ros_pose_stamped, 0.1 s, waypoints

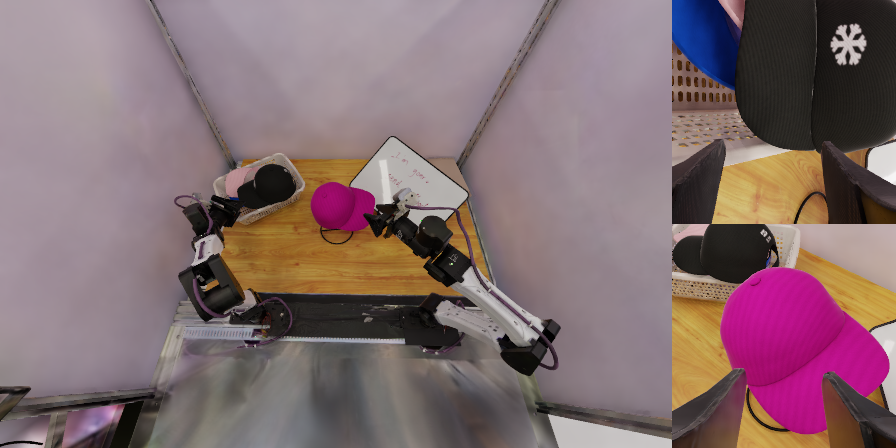R 235 -88 340, 74 68 -2, 68 -74 0, 43. L 367 406 163, 93 -6 -37, 29 -51 81, 52. Camera -175 4 953, 51 3 -86, 2 -100 -2
right_pose: {position: {x: 0.2352, y: -0.0879, z: 0.3402}, orientation: {x: -0.665, y: -0.260, z: -0.652, w: 0.254}}
right_gripper: {position: 0.0432}
left_pose: {position: {x: 0.3665, y: 0.4061, z: 0.1635}, orientation: {x: 0.729, y: 0.395, z: 0.475, w: 0.296}}
left_gripper: {position: 0.0524}

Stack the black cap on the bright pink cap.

right_pose: {position: {x: 0.2349, y: -0.0874, z: 0.3400}, orientation: {x: -0.665, y: -0.261, z: -0.650, w: 0.258}}
right_gripper: {position: 0.0418}
left_pose: {position: {x: 0.3708, y: 0.4202, z: 0.1673}, orientation: {x: 0.731, y: 0.398, z: 0.483, w: 0.272}}
left_gripper: {position: 0.0526}
